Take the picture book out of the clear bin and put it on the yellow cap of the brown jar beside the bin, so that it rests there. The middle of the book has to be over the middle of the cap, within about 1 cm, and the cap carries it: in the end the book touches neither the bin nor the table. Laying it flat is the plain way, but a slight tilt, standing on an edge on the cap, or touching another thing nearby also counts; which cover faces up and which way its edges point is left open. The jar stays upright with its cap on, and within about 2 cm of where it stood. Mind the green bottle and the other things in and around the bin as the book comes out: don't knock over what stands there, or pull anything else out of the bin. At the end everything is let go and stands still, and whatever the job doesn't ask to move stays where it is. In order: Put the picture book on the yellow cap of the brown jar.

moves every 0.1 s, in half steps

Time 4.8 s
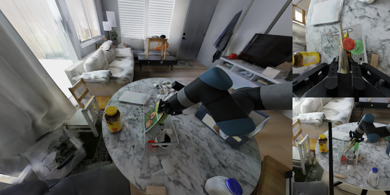C539 R530592333463588531591541494021

R477442500502500484490
R481406501501500486490
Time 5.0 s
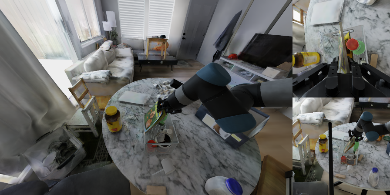C539 R529590333466589531592538494021

R485376500502500490490
R489346501
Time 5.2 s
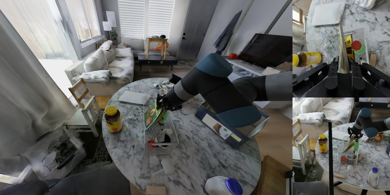C539 R528585333468589531593536494021

R494326500
R496320501
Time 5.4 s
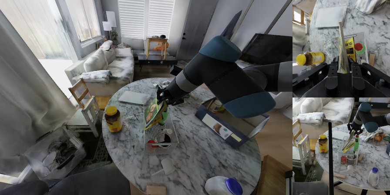C539 R528574333469590531594534494021

R498320500
R498348500
